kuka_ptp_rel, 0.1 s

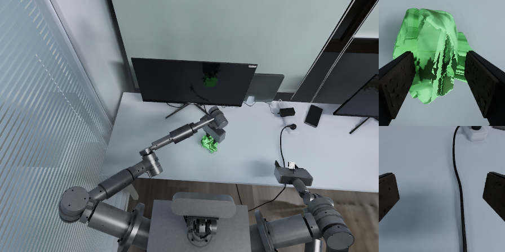R joints 60 -106 -67 -133 32 53 -11, 370 -455 129, 79 -3 -61, -3 -100 0, 78. L joints 7 122 -68 -35 -33 92 -15, 523 -75 87, 6 -6 -100, -71 -71 0, 46. Camera -146 32 1238, 55 2 -84, 6 -100 1

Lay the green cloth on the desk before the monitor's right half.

L: PTP_REL {A1 -0.90, A2 -1.38, A3 1.53, A4 -1.62, A5 -2.79, A6 1.38, A7 -1.06}
L: GRIP(77.7)
